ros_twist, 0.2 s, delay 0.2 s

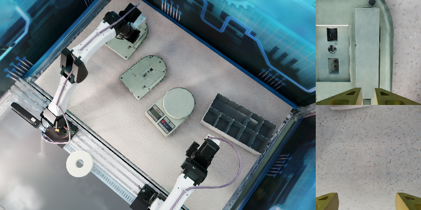R 291 -305 152, 41 0 -91, 0 -100 0, 43. L 543 275 101, 31 1 -95, 2 -100 0, 9. Camera 138 -195 1281, 17 13 -98, 62 -79 0

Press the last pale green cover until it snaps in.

right_twist: {linear: {x: 0.000, y: 0.000, z: 0.000}, angular: {x: 0.00, y: 0.00, z: 0.00}}
right_gripper: {position: 0.044}
left_twist: {linear: {x: -0.018, y: 0.002, z: -0.055}, angular: {x: 0.01, y: 0.12, z: 0.00}}
left_gripper: {position: 0.008}
